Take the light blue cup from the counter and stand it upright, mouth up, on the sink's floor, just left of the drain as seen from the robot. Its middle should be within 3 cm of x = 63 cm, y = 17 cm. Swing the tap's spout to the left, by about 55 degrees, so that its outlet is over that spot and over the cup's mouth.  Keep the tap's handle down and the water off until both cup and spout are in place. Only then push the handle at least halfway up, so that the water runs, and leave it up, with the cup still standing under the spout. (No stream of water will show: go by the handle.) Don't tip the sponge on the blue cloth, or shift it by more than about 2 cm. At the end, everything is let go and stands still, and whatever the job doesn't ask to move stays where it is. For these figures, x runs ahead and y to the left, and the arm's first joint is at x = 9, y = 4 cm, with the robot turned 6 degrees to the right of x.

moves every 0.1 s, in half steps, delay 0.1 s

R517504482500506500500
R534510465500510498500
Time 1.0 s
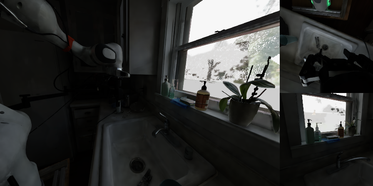C513 R463553375500599487432509573088e397466285

R568520428501520496490
R596526398501530494490
R617532378502534491485
R623532368504536491493
R621534367504536489487
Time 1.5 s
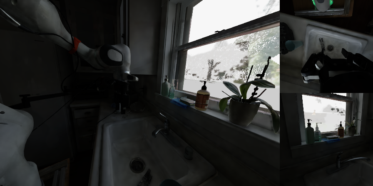C513 R477558360498599486444510582073e397466285

R619534369504534489493
R619534369502534489488
R620534371502532489494
R623540375500530492489
R625546376500530492494
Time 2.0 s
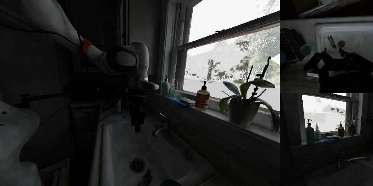C513 R499564335499599488467511594056e400465286

R624560381501530494488
R622568383501532494493
R609572400499524496494
R598574416497514496500
R575562443
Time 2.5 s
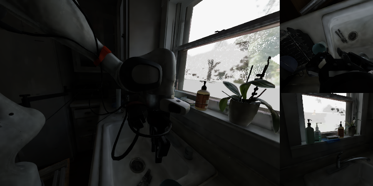C513 R518575313500599489487510599043e411464290

R558548462
R539526478
R528508486
R522498490
R519494490
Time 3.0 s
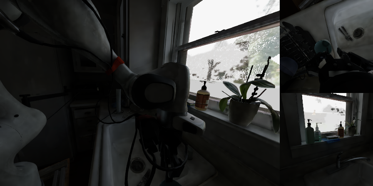C513 R525584308499599489490511599042e422464293

R517494491
R513496491
R509498494
R504500497
hold
